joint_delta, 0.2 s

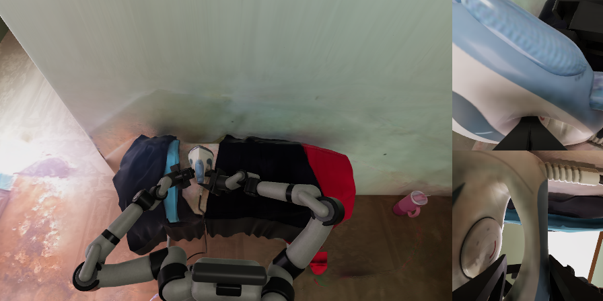R joints 46 161 79 -128 -77 9 3, 403 121 95, 28 86 -42, -95 19 -24, 37. L joints 40 90 61 -144 58 8 -27, 434 148 122, 60 -72 -36, -78 -40 -48, 0. Camera -91 22 1146, 52 0 -85, 5 -100 3

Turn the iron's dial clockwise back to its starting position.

R500503500503502501511463 L512491508492505508499500
